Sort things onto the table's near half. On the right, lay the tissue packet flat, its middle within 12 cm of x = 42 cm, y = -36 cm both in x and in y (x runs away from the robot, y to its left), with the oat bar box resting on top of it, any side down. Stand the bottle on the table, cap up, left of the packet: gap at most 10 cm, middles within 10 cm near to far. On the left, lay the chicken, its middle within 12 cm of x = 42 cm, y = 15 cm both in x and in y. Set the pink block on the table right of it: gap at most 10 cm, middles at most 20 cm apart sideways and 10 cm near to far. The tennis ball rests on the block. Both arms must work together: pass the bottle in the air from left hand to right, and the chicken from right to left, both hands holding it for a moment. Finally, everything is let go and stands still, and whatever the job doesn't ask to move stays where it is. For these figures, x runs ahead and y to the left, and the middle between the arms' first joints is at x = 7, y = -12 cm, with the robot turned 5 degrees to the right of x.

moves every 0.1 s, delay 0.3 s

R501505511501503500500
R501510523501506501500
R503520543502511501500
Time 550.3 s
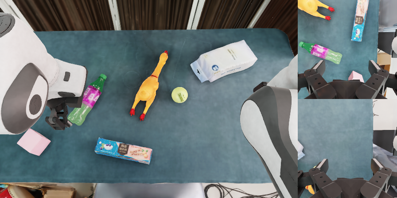C566 R567642302502600498494498400085e559557185 L442642309502600500495500400085e435558190

R503524555503514502500
R504526561503515502500
R503525559503515502500
R504524560503515502500
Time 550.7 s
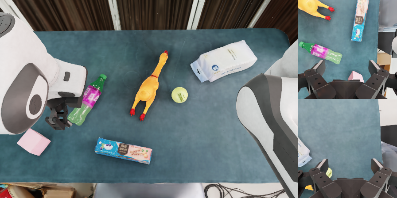C566 R568647314501600501482501402085e559554196 L442642309502600500495500400085e435558190

R502524560503515503500
R503525559503516503500
R504525560503516503500
R503525559503515503500
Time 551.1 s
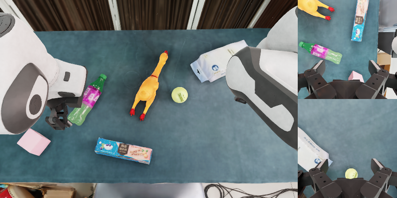C566 R569658338498600506460505408085e561551223 L442642309502600500495500400085e435558190

R503525560502515504500
R504525561502515504500
R504525561502515504500
R504525561503515504500
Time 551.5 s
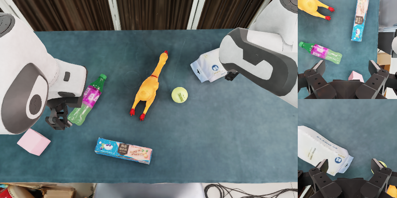C566 R570669362495599511440506420085e564556248 L442642309502600500495500400085e435558190

R503525560502515504500
R503525560502515504500
R503526561502515504500
R503523555502514504500
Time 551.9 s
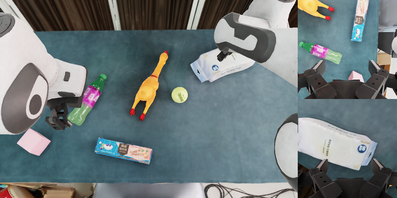C566 R571679387492598516423504436085e566568269 L442642309502600500495500400085e435558190

R503521550501512504500
R502514536500509503500
R501509525500506502500
R500503511
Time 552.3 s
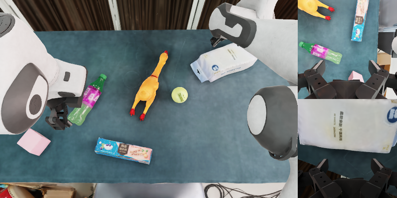C566 R572690409490597521411501454085e567586285 L442642309502600500495500400085e435558190

R500500503
hold
hold
hold
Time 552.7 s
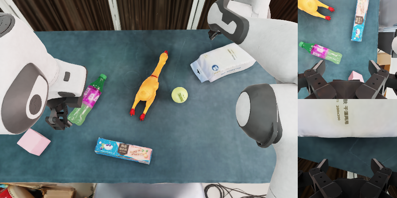C566 R572693418490597522408499460085e567596291 L442642309502600500495500400085e435558190

hold
R500514500
R501527501
R501540502
R501542503
R502527496
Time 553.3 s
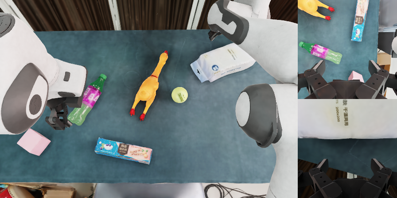C566 R573696418490597521408499460085e567597292 L442642309502600500495500400085e435558190

R504515491
R508503484501501501500
R510500481501503501500
R514499475500507500500
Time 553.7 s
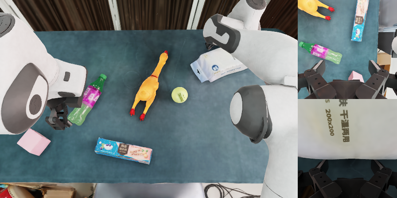C566 R573710417490597521408499460085e567603295 L442642309502600500495500400085e435558190

R516500470500510500500
R517501466500512500500
R516501465500512500500
R514501464500512500500
